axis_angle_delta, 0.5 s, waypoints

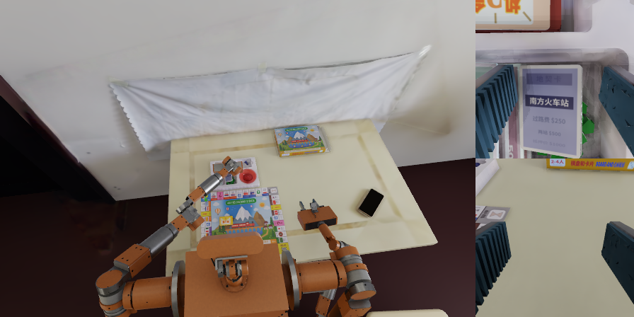R 400 -387 116, 88 8 -47, 9 -100 1, 59. L 670 -3 40, 34 -1 -94, 0 -100 1, 52. Camera -147 -15 1348, 57 -3 -82, -9 -100 -3

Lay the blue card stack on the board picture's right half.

right position: 0.0 0.0 0.0; rotation: 0.70 -0.39 -0.60 0.1; gripper: 6.0
left position: -0.9 -0.4 -1.0; rotation: 0.92 0.37 0.12 0.5; gripper: 5.1
